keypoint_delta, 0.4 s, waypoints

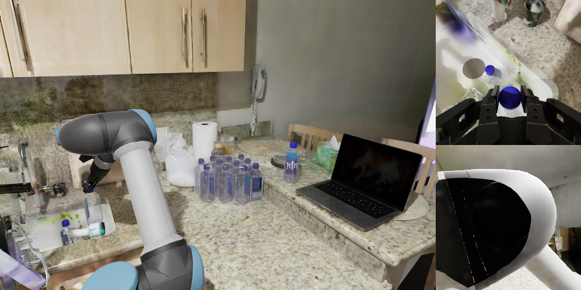R -556 548 1072, -56 81 18, 30 0 95, 29. Camera 882, 0 31 95, 100 0 0

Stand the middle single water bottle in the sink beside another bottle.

R457656518508501515487501461
